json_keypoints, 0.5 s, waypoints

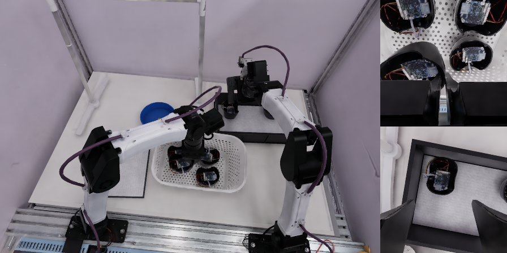R 523 -163 165, 69 18 -70, 26 -97 0, 78. L 237 5 131, 22 -1 -97, 7 -100 3, 4. Camera -128 1 874, 56 3 -83, 9 -100 3
{"right": {"points": [439.4, -184.7, 249.1, 509.9, -115.6, 165.2, 535.2, -209.9, 165.6]}, "left": {"points": [210.8, 6.1, 248.1, 238.3, -7.3, 131.4, 236.5, 17.0, 130.7]}}

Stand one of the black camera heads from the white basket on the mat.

{"right": {"points": [439.5, -184.7, 249.2, 510.3, -116.0, 165.4, 535.4, -209.3, 165.9]}, "left": {"points": [203.5, 83.9, 305.7, 225.7, 72.8, 187.9, 228.1, 92.6, 188.2]}}
